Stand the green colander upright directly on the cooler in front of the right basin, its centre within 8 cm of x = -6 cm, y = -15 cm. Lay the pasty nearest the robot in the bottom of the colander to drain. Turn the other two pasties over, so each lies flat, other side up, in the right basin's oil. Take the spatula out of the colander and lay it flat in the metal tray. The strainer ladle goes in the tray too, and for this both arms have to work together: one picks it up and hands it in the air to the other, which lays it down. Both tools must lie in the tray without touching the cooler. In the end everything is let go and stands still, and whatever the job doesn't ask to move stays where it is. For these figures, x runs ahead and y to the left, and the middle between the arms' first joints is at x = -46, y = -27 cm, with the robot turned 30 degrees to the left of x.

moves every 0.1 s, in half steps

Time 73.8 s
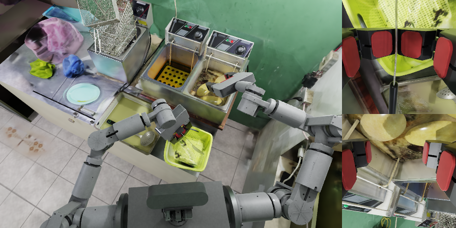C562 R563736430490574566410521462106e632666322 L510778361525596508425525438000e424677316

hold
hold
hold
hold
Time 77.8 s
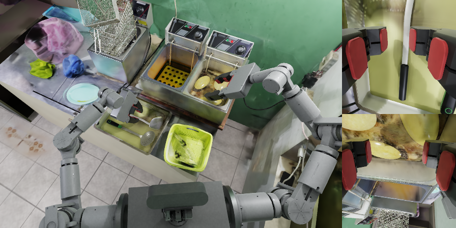C562 R554736416458582540447514417106e638670320 L435796407519595523456529415049e380691321

L496432494
L495412486500500500505
L483410455500500500534
L469418424500500500516e420468469
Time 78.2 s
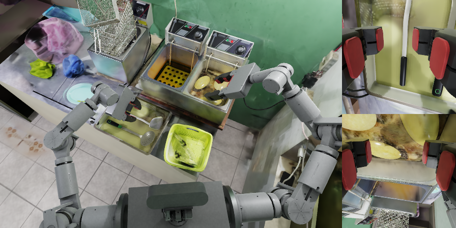C562 R554736416458582540447514416106e638670320 L433779400519596523455529415064e375683318

L459424413500498500523e412476462
L457428413500498500526
L465440422500500500518
L472450436500500500513
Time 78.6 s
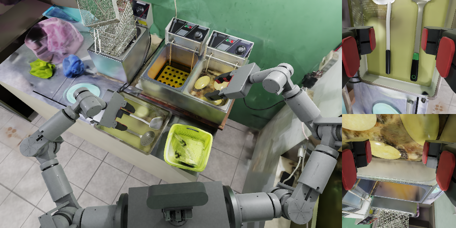C562 R554736416458582540447514416106e638670320 L425765383519596523456529415099e360679311

L479462453500500500510
L484472467500500500509
L491488483
L496496494
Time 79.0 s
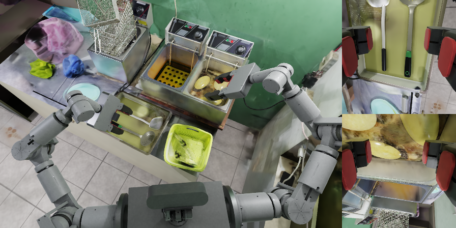C562 R554736416458582540447514416106e638671319 L423761377519596523456529415106e355677307

hold
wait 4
R498510498504490506500
R496518496507482512500
R500534496507482512500
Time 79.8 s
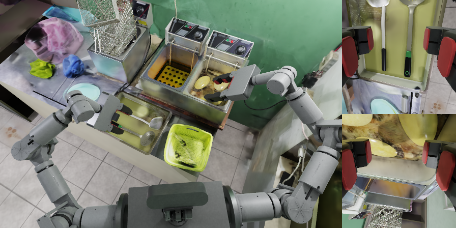C562 R553739416451578539454514413106e643675318 L423761377519596523456529415106e355677307

R500544498505486512500
R498540498502492506500
R502530500
R501516514
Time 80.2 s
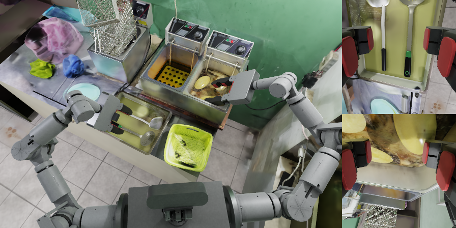C562 R553746416446576537458514410106e646680317 L423761377519596523456529415106e355677307

R504504528
R506502538
R503500542
R502502536
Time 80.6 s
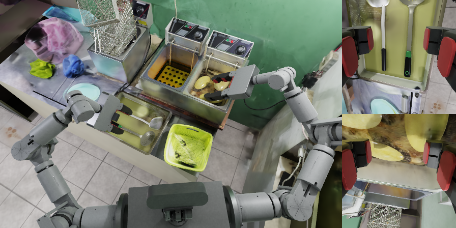C562 R554745424446575538457514411106e641681321 L423761377519596523456529415106e355677307

R502502528
R501484512
R502468500
R527460484497508488500
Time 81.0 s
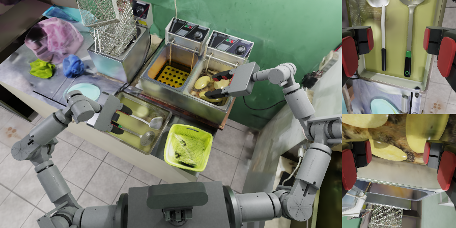C562 R556743425448577537457513411106e637678323 L423761377519596523456529415106e355677307

R550456473494516476500
R560466472494518470500
R564482474494518470500
R551490481494514476500e470452494
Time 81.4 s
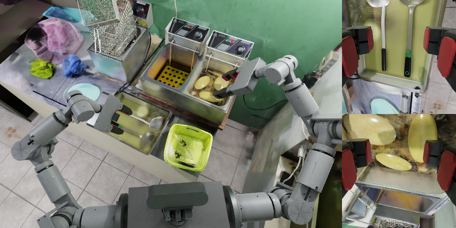C562 R568737420469587539449519416106e633667321 L423761377519596523456529415106e355677307

R535492486495510482500e474462494
R515498491499504492500
R502498498
hold
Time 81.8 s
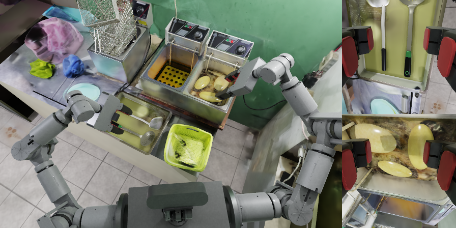C562 R570737418475589538448521417106e630663321 L423761377519596523456529415106e355677307

hold
hold
R486500507500502504500
R471502512502504506500
R450504523503508512500
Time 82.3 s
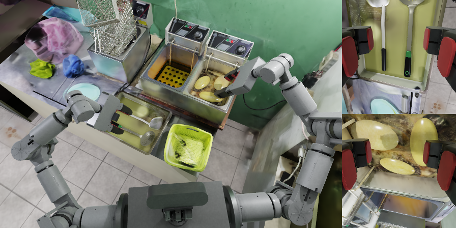C562 R567736421473588540445520419106e630664321 L423761377519596523456529415106e355677307

R432508530505510516500
R428514533505510518500
R428518533505508518500
R453532521503504512500
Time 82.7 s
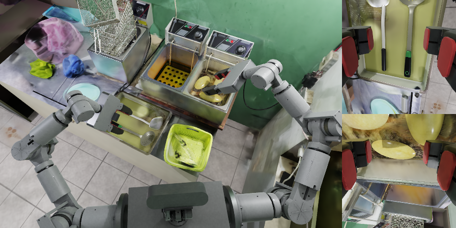C562 R552739427464582544438515423106e629668324 L423761377519596523456529415106e355677307

R475544510502502506500
R490538503
R500530502
R507514510
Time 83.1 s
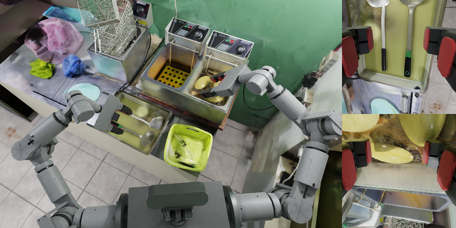C562 R550746428463582545438514423106e631672324 L423761377519596523456529415106e355677307

R515504519
R517500519
R513500517
R506484506
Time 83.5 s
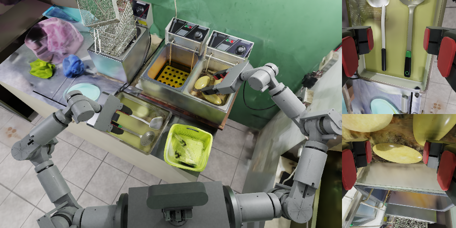C562 R553746432463581545437514424106e630672325 L423761377519596523456529415106e355677307

R498468496
R504468464492498501500
R510472437484498503500
R513488427482498503500e505474486
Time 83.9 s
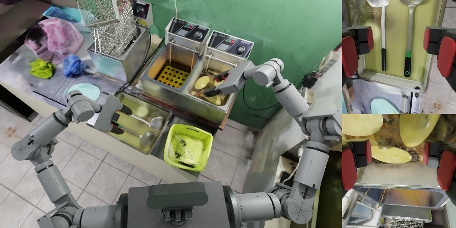C562 R554741423462584538438508422106e629669324 L423761377519596523456529415106e355677307

R514500433482496501500e509480487
R511506449486498501500
R508504462490498501500
R503502480
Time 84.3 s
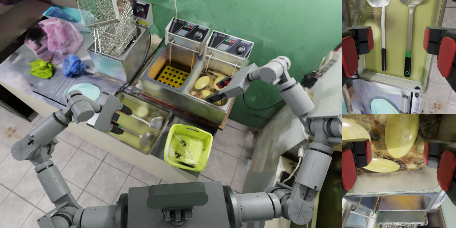C562 R557742413461587530439500421106e631667322 L423761377519596523456529415106e355677307

R500500496
hold
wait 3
R498518498498496498495
R498536496498492496495
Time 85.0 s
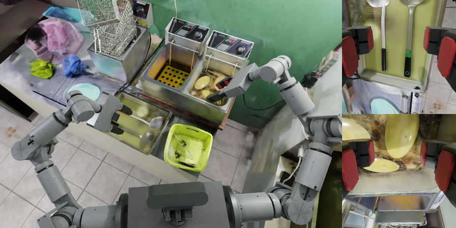C562 R557743413461587529441500420096e630667323 L423761377519596523456529415106e355677307

R498550496498492496500
R500558496498494496500
R500548498498498498495
R500536500
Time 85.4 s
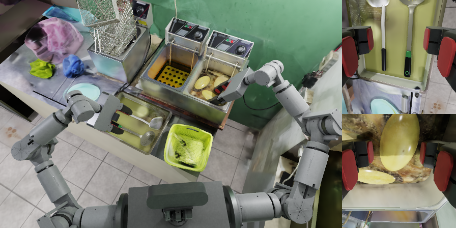C562 R556753412462589526444501417099e630671324 L423761377519596523456529415106e355677307

R500520500500500500460
R500510500500500500460
R500504500500500500460
R500502500500500500461
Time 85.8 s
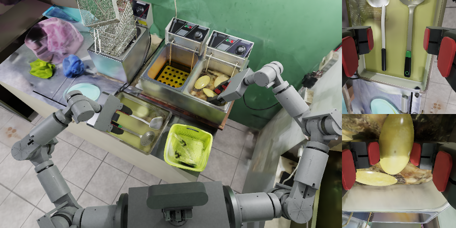C562 R557754414462588528444501417039e631672324 L423761377519596523456529415106e355677307

R500500500500500500463
R500500500500500500479
R500502496
R500502498
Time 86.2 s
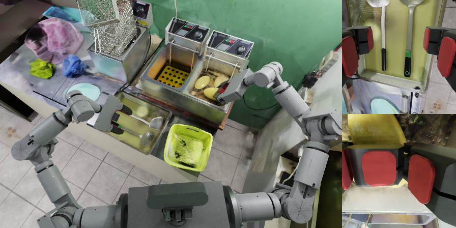C562 R557755413462589527444501417001e631672324 L423761377519596523456529415106e355677307

R498502498
R496502496498500502500
hold
hold
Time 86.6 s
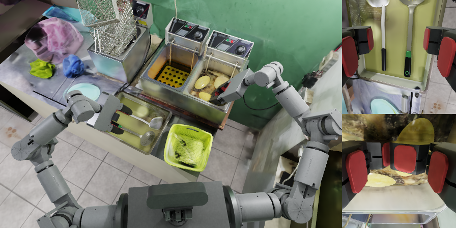C562 R556755413462588526443500417001e631672324 L423761377519596523456529415106e355677307

hold
hold
hold
hold
